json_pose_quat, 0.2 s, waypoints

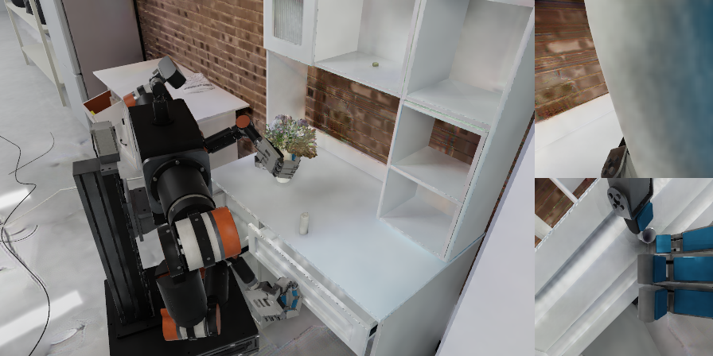R 333 -324 -96, 85 52 -2, -3 10 99, 0, tips -99 -80 124, -93 -101 129, -50 -86 89, -26 -102 85. L 538 154 95, 97 19 -13, 21 -96 17, 5, tips -98 80 124, -83 90 116, -56 102 111, -29 113 99. Camera -115 -1162 1019, 31 77 -56, 93 -37 0
{"right": {"position": [0.333, -0.324, -0.096], "rotation": [0.374, 0.318, 0.641, 0.590], "gripper": 0.000, "thumb": [-0.099, -0.080, 0.124], "index": [-0.093, -0.101, 0.129], "middle": [-0.050, -0.086, 0.089], "ring": [-0.026, -0.102, 0.085]}, "left": {"position": [0.538, 0.154, 0.095], "rotation": [0.005, -0.739, -0.136, -0.660], "gripper": 0.005, "thumb": [-0.098, 0.080, 0.124], "index": [-0.083, 0.090, 0.116], "middle": [-0.056, 0.102, 0.111], "ring": [-0.029, 0.113, 0.099]}}

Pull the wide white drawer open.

{"right": {"position": [0.292, -0.336, -0.097], "rotation": [0.373, 0.320, 0.642, 0.589], "index": [-0.092, -0.101, 0.129], "middle": [-0.050, -0.086, 0.090]}, "left": {"position": [0.537, 0.154, 0.095], "gripper": 0.000, "thumb": [-0.097, 0.080, 0.124], "ring": [-0.029, 0.112, 0.099]}}
